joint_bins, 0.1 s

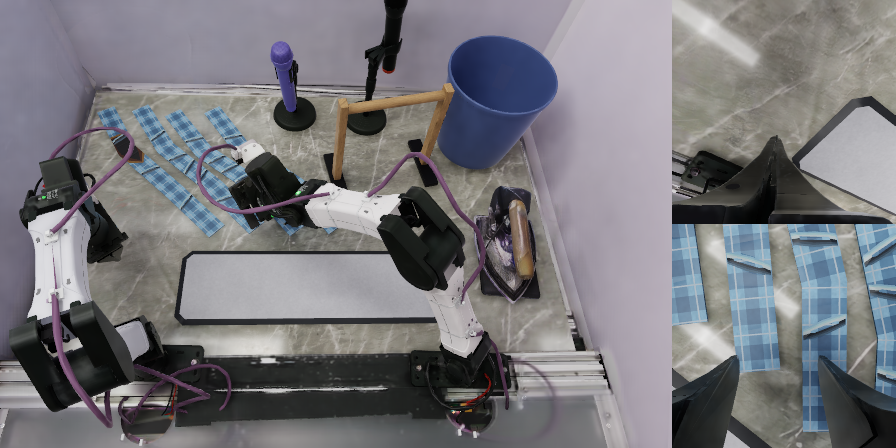R joints 54 122 86 -7 8 9, 342 123 61, 55 50 -67, 67 -75 -1, 66. L joints 24 64 50 -59 -2 -15, 184 383 116, 27 15 -95, 63 -78 6, 0. Camera -217 -6 980, 49 -4 -87, 1 -100 6

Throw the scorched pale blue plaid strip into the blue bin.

131 137 140 126 128 128 191 134 127 124 126 128 131 0
